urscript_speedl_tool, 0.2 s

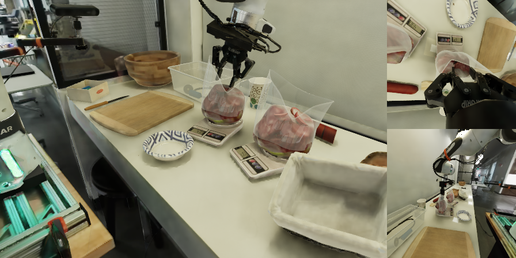R 95 244 789, -26 96 13, -78 -29 55, 50. Camera 416, -2 47 88, 100 3 0

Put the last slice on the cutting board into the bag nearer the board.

speedl(in_tool([0.002, 0.000, 0.002, 0.00, 0.00, 0.00]), a=5)
rq_move(97)
